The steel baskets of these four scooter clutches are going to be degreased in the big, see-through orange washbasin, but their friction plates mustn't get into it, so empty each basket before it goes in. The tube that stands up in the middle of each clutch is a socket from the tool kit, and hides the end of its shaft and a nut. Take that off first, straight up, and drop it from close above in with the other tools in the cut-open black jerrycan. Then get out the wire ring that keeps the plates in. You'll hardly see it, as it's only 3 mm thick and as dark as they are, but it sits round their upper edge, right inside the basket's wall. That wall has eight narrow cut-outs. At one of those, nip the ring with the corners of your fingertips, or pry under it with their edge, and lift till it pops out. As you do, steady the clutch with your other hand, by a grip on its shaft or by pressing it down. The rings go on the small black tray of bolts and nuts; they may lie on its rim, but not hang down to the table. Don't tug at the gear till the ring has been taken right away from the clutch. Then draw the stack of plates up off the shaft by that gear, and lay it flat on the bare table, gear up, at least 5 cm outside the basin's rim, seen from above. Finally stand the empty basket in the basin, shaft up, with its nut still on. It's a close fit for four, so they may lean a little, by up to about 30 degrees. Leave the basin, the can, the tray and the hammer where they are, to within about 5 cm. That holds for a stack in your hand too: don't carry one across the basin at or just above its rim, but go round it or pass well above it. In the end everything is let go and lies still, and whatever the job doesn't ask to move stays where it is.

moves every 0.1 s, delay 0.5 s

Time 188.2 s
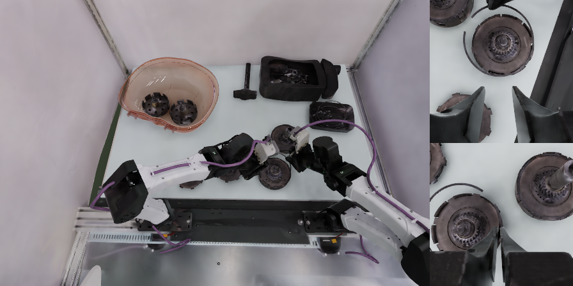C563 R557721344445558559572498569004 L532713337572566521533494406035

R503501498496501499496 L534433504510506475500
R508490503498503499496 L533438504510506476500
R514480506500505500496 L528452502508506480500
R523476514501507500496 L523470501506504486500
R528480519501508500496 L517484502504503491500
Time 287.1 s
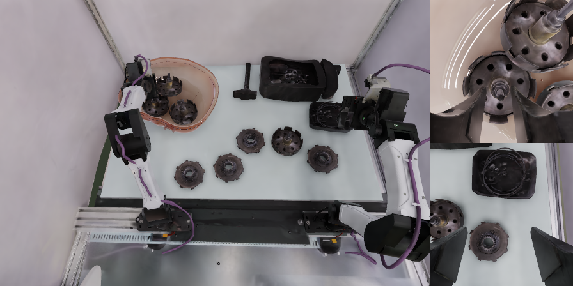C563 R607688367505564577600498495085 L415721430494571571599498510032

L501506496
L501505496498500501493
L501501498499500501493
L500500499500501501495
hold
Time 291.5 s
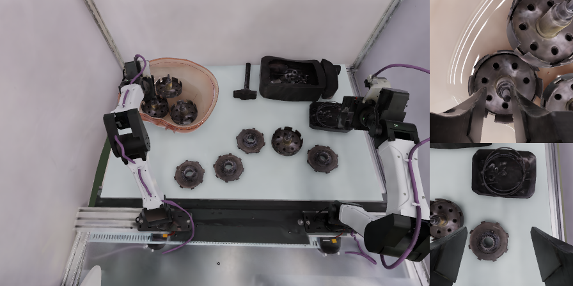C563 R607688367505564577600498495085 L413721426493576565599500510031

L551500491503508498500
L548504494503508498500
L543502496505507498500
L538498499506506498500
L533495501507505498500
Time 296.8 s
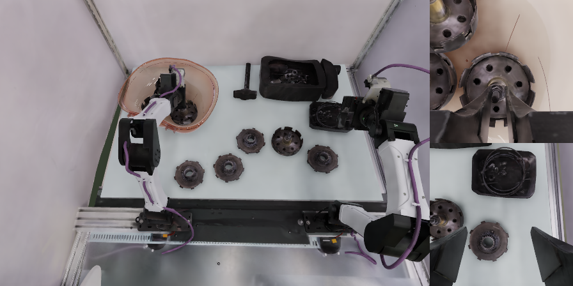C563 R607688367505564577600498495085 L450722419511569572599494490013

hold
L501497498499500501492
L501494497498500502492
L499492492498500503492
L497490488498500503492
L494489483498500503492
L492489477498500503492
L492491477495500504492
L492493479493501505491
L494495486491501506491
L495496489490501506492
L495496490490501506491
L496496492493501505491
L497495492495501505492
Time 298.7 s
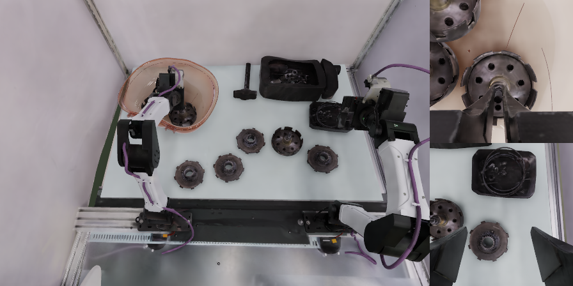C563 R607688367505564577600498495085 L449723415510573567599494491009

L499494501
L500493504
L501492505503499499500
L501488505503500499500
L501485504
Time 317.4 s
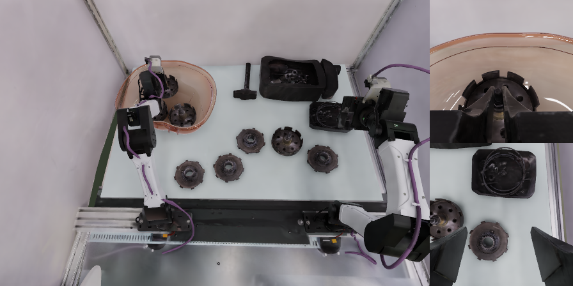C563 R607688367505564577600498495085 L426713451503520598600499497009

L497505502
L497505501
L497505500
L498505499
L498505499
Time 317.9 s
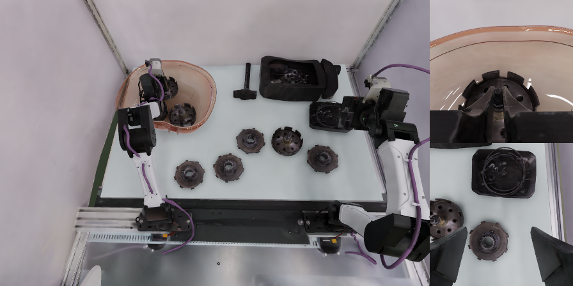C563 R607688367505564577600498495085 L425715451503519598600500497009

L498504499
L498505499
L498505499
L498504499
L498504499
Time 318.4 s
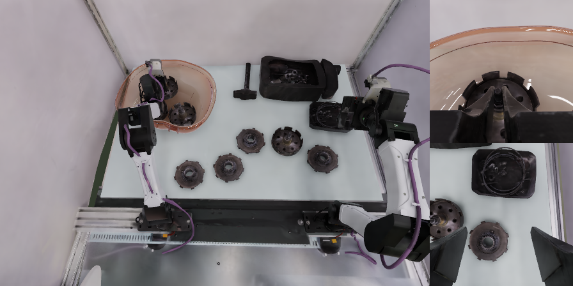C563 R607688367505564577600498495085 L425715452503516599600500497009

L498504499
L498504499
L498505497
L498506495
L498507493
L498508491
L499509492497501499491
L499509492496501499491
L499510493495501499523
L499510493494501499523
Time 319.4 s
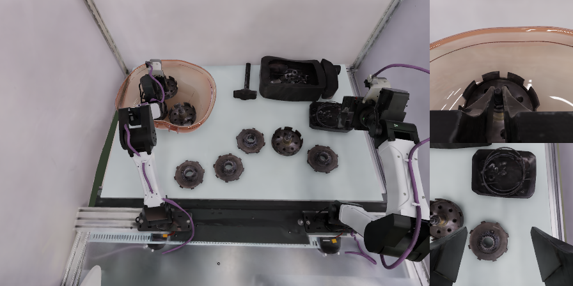C563 R607688367505564577600498495085 L425715452502515599600501498009

L499510493494501499521
L505519491490503497500
L509522491489504496500
L509522491489504496500
L507521492489503497500
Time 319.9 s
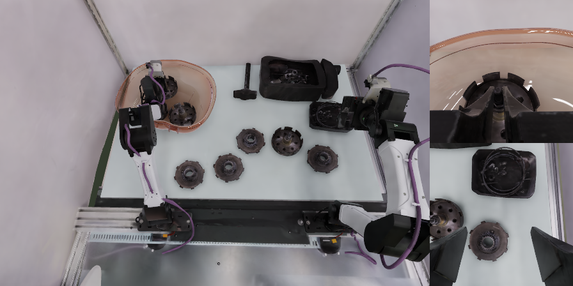C563 R607688367505564577600498495085 L424713452500511599600503499020

L507508493490503497500
L506493494492503497500
L505480496494502498500
L504471498495501498500
L506479498495501498500
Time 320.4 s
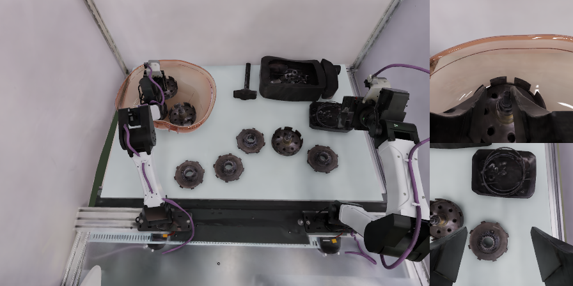C563 R607688367505564577600498495085 L422712451499509600600504501031

L509488499494502498500
L516495495492503498500
L523497492489503498500
L533490487487505498500
L540483484486505498500
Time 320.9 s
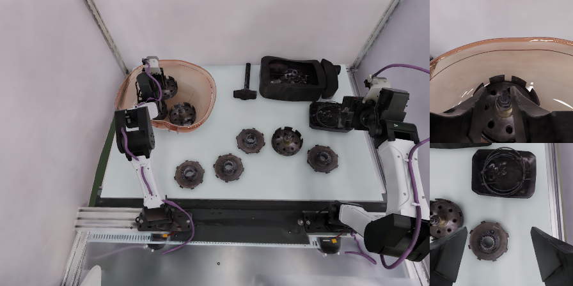C563 R607688367505564577600498495085 L423706449500514599600503499031

L545480482486506498500
L544481481485505498500
L541487479483504498500
L538492477481504499500
L538496476481504499500
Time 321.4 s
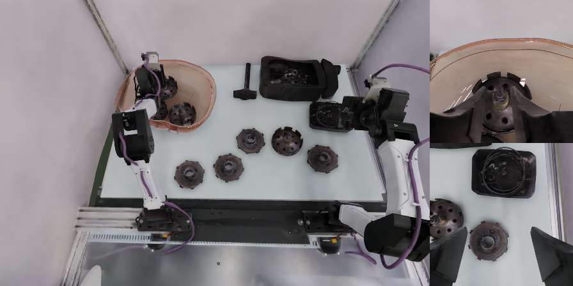C563 R607688367505564577600498495085 L427702446503521598600502497031

L539497474481504499500
L540502473484504500500
L542505473486505500500
L542509473489506501500
L542512475491507501500
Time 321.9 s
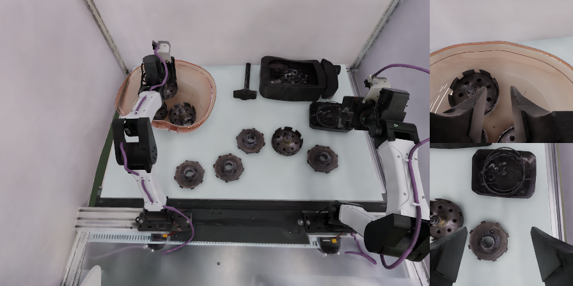C563 R607688367505564577600498495085 L443691441512532594599500488031

L542515475492507501500
L542519474492507501500
L543521474492507502500
L543520474493507502500
L543519474494507502500
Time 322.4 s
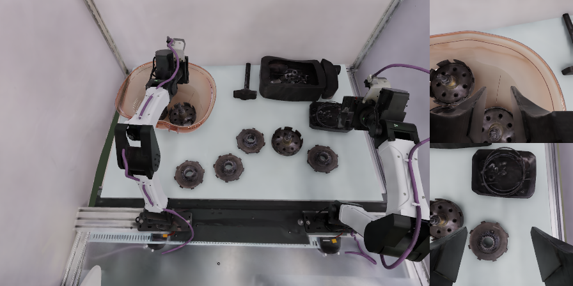C563 R607688367505564577600498495085 L459688433520542588598498479031

L542517475494507502500
L541515476495507501505
L541514477495507501505
L541515476495507501500
L541514477496507502500
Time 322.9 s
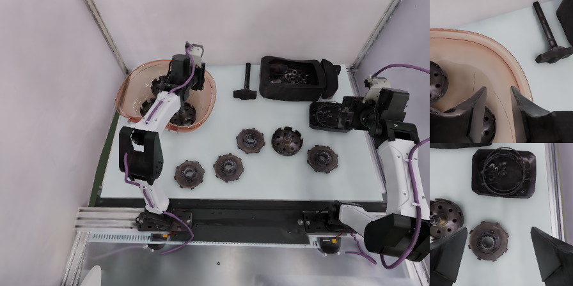C563 R607688367505564577600498495085 L476691425530545584595498468031

L542514477496507502500
L542514477496507502500
L541514477496506502500
L541515477496506502500
L541516478496506502500
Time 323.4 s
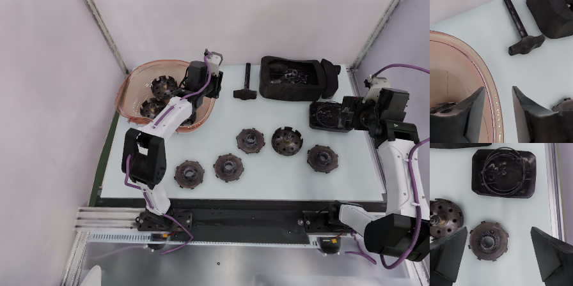C563 R607688367505564577600498495085 L492693417539547579590498457035

L541518478496507502500
L541519480496507503500
L542521481495507503500
L544522482495507503500
L546523483495507503500
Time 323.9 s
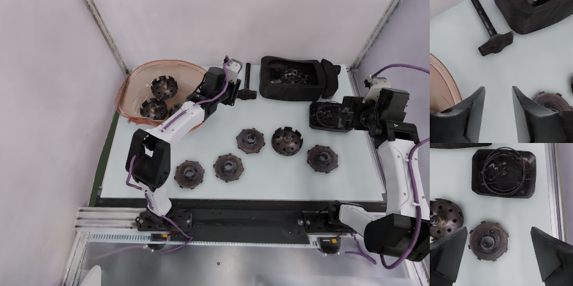C563 R607688367505564577600498495085 L509694409548548573584498446035

L546521483496507503500
L546520482496507504500
L545520482496507504500
L545520482496506504500
L544523480495506505500
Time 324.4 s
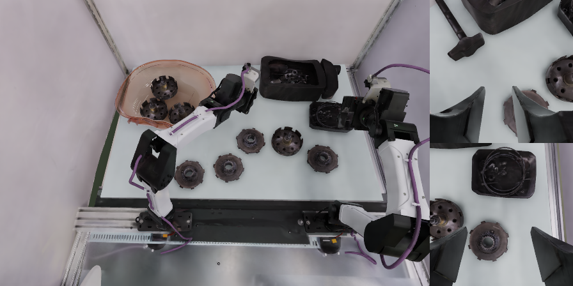C563 R607688367505564577600498495085 L525696400556549567577498437035

L543525479495507505500
L543526478494507505500
L542527478494507506500
L542527478494507506500
L540528478494507506500
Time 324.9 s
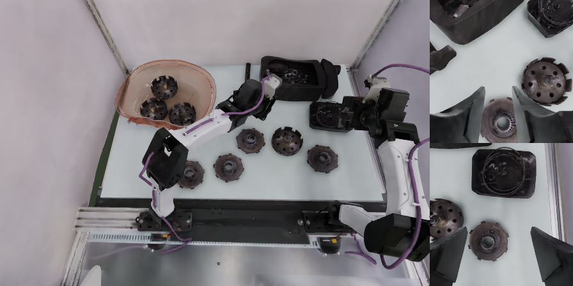C563 R607688367505564577600498495085 L542697393564548560569498428035

L529527482494505506500
L523532485495504506500
L519534487495503506500
L519535489495503506500
L517535491496502505500
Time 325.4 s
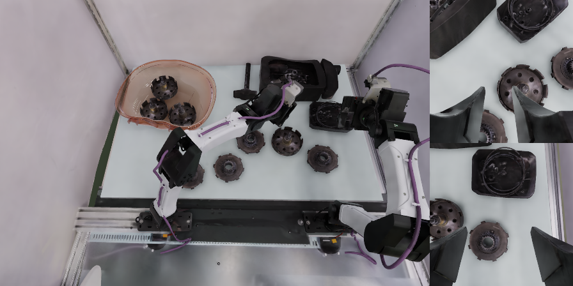C563 R607688367505564577600498495085 L559698386570549552561498421035

L513532493496502504500
L511530493497501504500
L510529494497501503500
L510531494497501503500
L508535494497501504500
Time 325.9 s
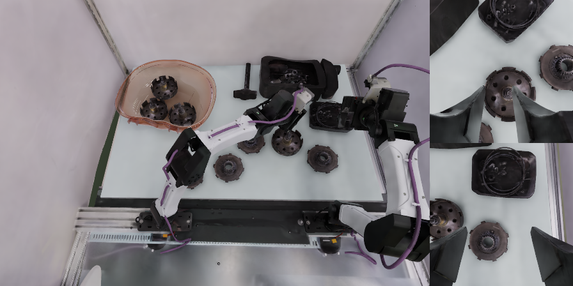C563 R607688367505564577600498495085 L566703382571552548557497418035

L507538493496501505500
L506538492496501505500
L505536492496501505500
L505533492496501505500
L505530492496501505500
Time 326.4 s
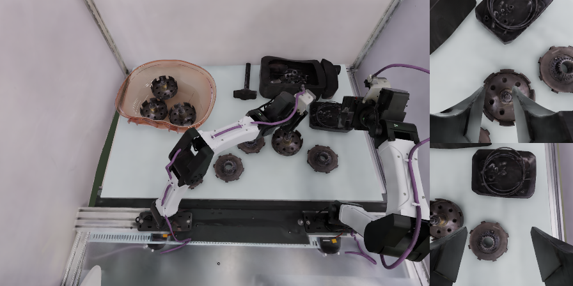C563 R607688367505564577600498495085 L568704383572551548557498418035

L505529493496501505500
L505529493496501505500
L504527493496501505500
L502517495497500503500
L500505498
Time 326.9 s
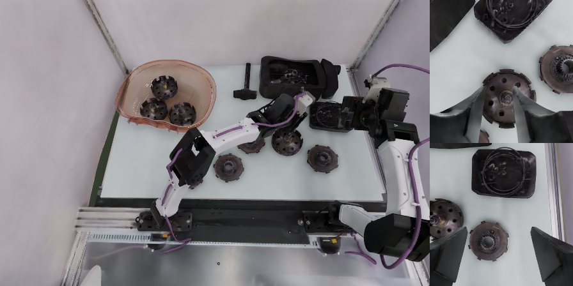C563 R607688367505564577600498495085 L568707382572551548557498418035

L498497500
L498496501
L498496501
L499496500
L499496500
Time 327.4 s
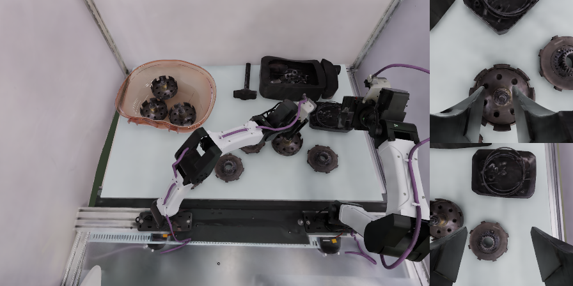C563 R607688367505564577600498495085 L570715380570555545555497417035

L500495500
L500495501
L501495500
L501494500
L501501500
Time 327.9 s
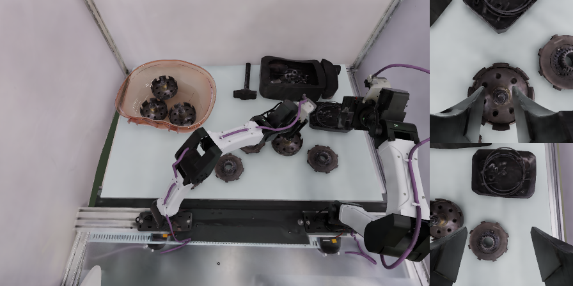C563 R607688367505564577600498495085 L569715380570556545556496417035

L500508499
L500516498
L500523498
L500522499
L502516500
L503512500
L502512500
L501514499
L500514499
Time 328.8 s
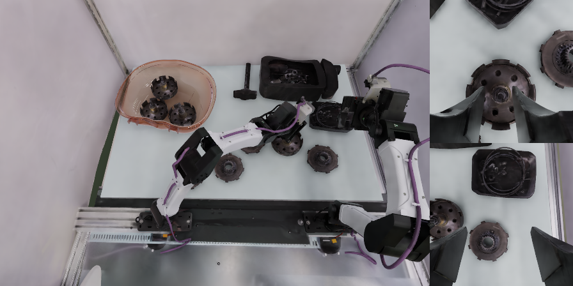C563 R607688367505564577600498495085 L569719379570557544556496417035

L500514499
L500514499500500501492
L500510500500500501492
L500508500500500501494
L499504501
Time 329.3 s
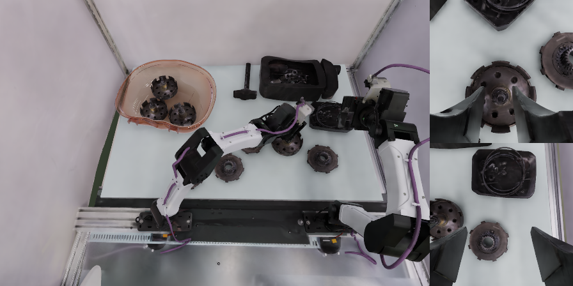C563 R607688367505564577600498495085 L569719380571555545556496417035

L499501501
hold
L499500501500500501472
L499500501500500501472
L499500500500500501483
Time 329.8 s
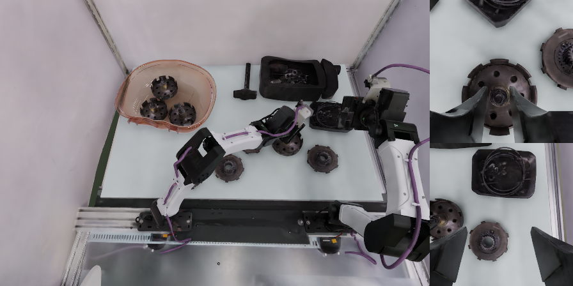C563 R607688367505564577600498495085 L569722379571555545555496417028

L499500500500500501492
L500500500500500501492
L499500500500500500492
hold
hold
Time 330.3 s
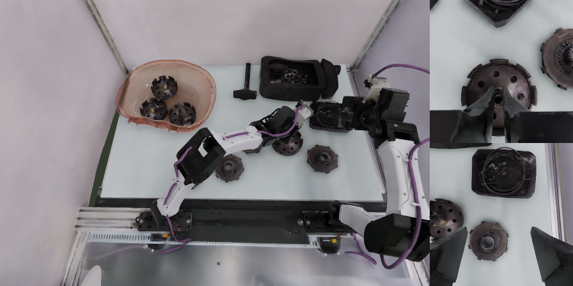C563 R607688367505564577600498495085 L569722379571555545555496417009

L501496500
L502491501
L504478503
L506465504
L506445504
L506426503
L507426504503500494492
L512427506507500490492
L518428510510500485492
L522428512511500483492
L522428514512500482492
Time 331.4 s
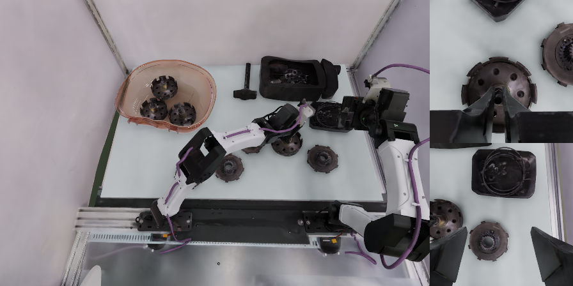C563 R607688367505564577600498495085 L568722378566563542556497417009

L522428515512500482492
L523429515512500481492
L524431515512500481492
L521413512511501482492
L516423509510501484492
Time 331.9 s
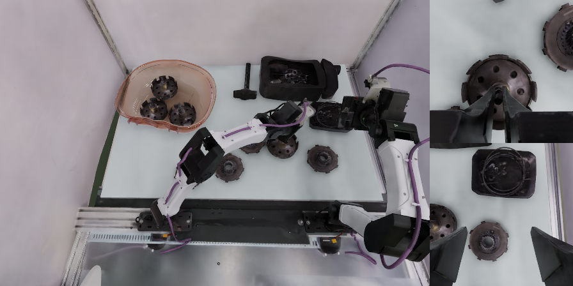C563 R607688367505564577600498495085 L565722376560571538556497417009

L511412506508500487492
L505411501506501490492
L500409498504501493492
L500425499503501494492
L501451499502501496492
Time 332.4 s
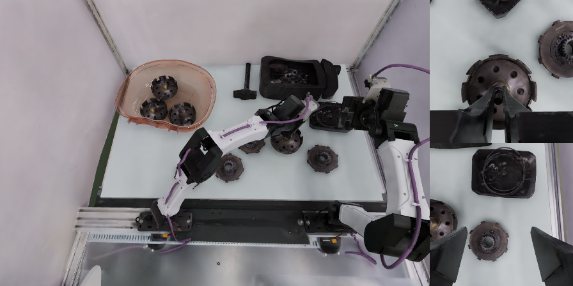C563 R607688367505564577600498495085 L568713378563566540556497417009

L503491501
L506527503496501506492
L509546505494500508492
L510544506495501507492
L512528507498501503492
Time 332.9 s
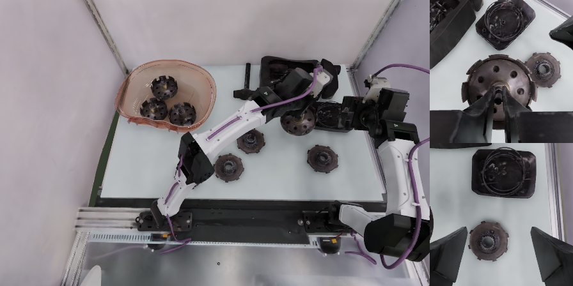C563 R607688367505564577600498495085 L570675379571553546556497417009

L513512508
L514504508502501496492
L513499507503501495492
L511494507503500495492
L509492506503500495492
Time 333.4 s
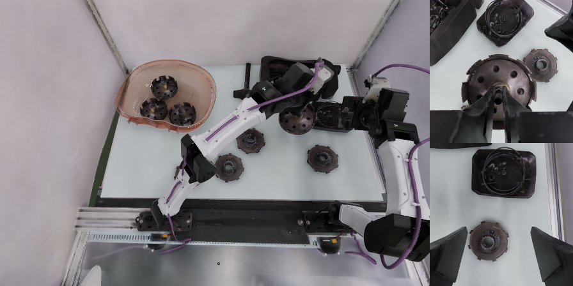C563 R607688367505564577600498495085 L567676377568559544556497417009

L506494504502500496492
L504495503502500497492
L504494503502500497492
L503495503502500497492
L503495502
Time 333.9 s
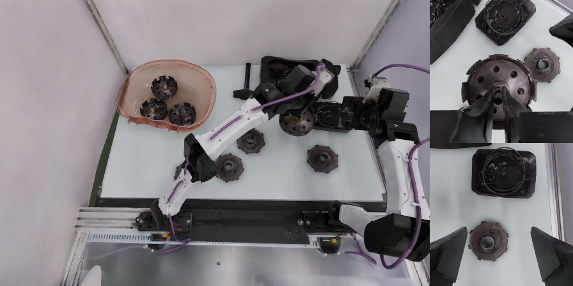C563 R607688367505564577600498495085 L569679378568559543556497417009

L502496502
L501495501
L501493501
L501490501502500497492
L502486501502500497492
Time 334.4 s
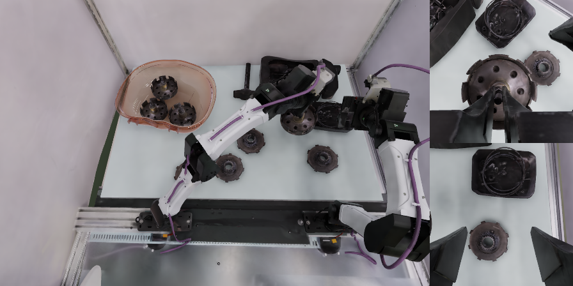C563 R607688367505564577600498495085 L570679379569558544556497417009

L502486501502500496492
L502486501502500496492
L502486501502500497492
L502487501502500497492
L499487503502499497492
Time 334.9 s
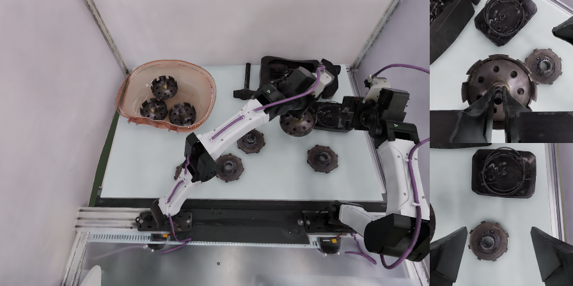C563 R607688367505564577600498495085 L570682379568560543556497417009

L496491505502499497492
L486497510501497499492
L476498514500494499492
L464495521501492498492
L457490526502490497492
L454485529503489496492
L456482530504489495492
L459484528504489495492
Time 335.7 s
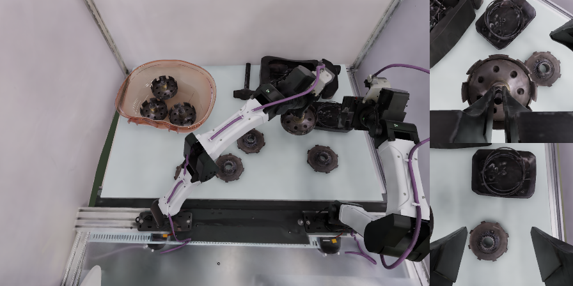C563 R607688367505564577600498495085 L570680380568558544556497417009

L460490525503489496492
L460495524502489497492
L459500524501489498492
L457501525501489498492
L457500526501489498492
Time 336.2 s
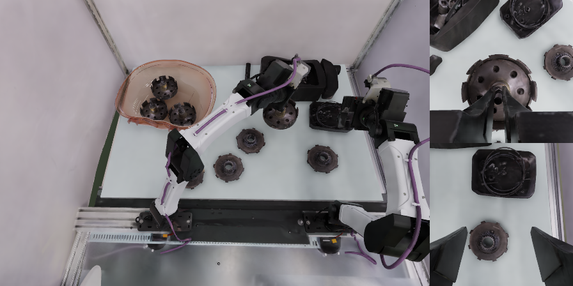C563 R607688367505564577600498495085 L553680388563559551565496424009

L457499526501489498492
L458497525501489497492
L459497524502489497492
L458498523502490497492
L458500523501490498492
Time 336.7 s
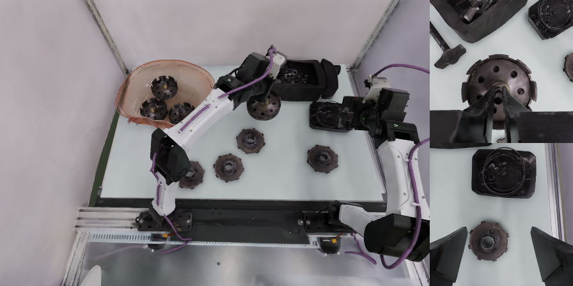C563 R607688367505564577600498495085 L537678396557558558574496432009

L459501524501490498492
L459501524501490498492
L459502523500491498492
L459502521500491498492
L460502521500491498492
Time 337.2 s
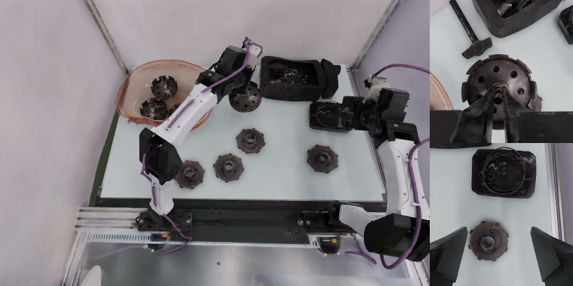C563 R607688367505564577600498495085 L519678406549557566582496443009

L460502521500491498492
L461502521501492498492
L461502522500492498492
L462502523501492498492
L462502524501492498492
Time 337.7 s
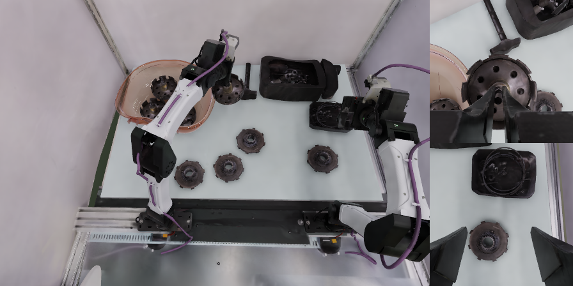C563 R607688367505564577600498495085 L501677415539556573589495455009

L463502526501492498492
L464502528501492498492
L464503531500492498492
L464510532499492498492
L463519532496492499492
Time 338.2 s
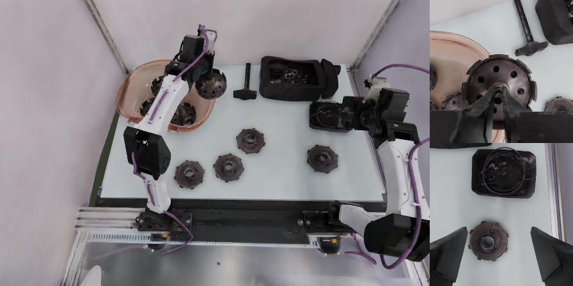C563 R607688367505564577600498495085 L484677422530556577594495468009

L462527530494492499492
L462528530494492499492
L468531528495493499492
L474532526496494498492
L486539524498497498492
